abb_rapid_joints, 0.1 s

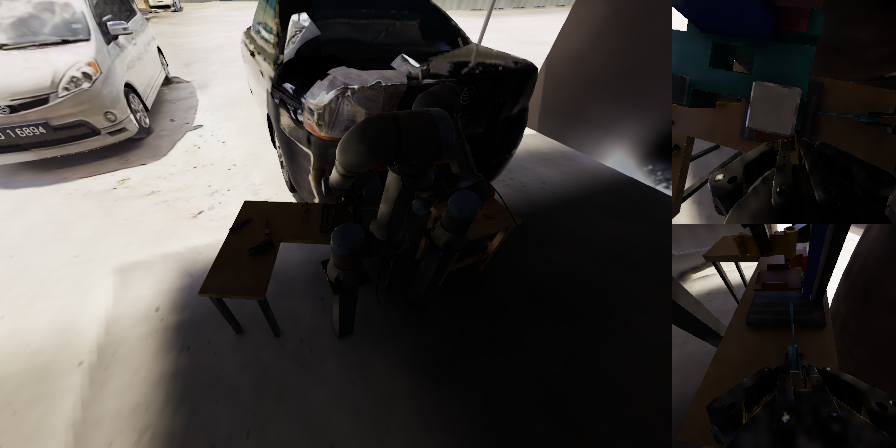R joints -63 -128 -158 47 119 -38, 322 -94 572, 18 63 -75, 95 -30 -2, 16. L joints -99 -82 -148 -26 95 2, 333 88 655, 25 5 -97, -18 -98 -9, 9. Camera -509 482 1448, 66 -24 -71, -35 -94 0
T_ROB_R: MoveAbsJ [-63.0,-128.4,-158.0,47.3,118.6,-38.1], vmax, fine, tool0;
T_ROB_R: g_MoveTo 15.6;
T_ROB_L: MoveAbsJ [-98.6,-82.4,-147.6,-26.4,94.9,2.1], vmax, fine, tool0;
T_ROB_L: g_MoveTo 8.7;

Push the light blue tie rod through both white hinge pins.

T_ROB_R: MoveAbsJ [-62.9,-120.8,-156.4,36.5,118.4,-36.7], vmax, fine, tool0;
T_ROB_R: g_MoveTo 0.5;
T_ROB_L: g_MoveTo 0.0;
